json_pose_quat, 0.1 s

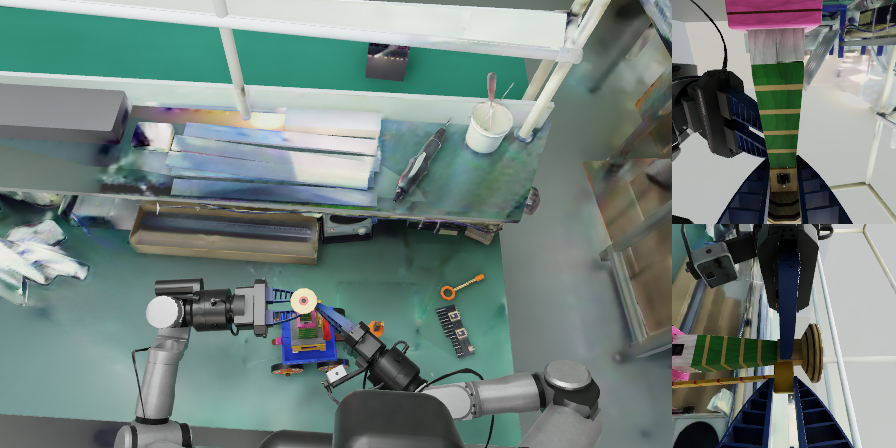R 345 80 381, 61 79 -1, 1 0 100, 16. L 348 123 387, 13 -99 0, 99 13 -1, 20. Camera 57 56 1356, 45 1 -89, 6 -100 2
{"right": {"position": [0.345, 0.080, 0.381], "rotation": [0.227, 0.230, 0.671, 0.667], "gripper": 0.016}, "left": {"position": [0.348, 0.123, 0.387], "rotation": [0.529, 0.466, 0.533, -0.467], "gripper": 0.020}}

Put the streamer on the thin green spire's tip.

{"right": {"gripper": 0.004}, "left": {"position": [0.349, 0.123, 0.387], "rotation": [0.528, 0.467, 0.534, -0.467], "gripper": 0.009}}
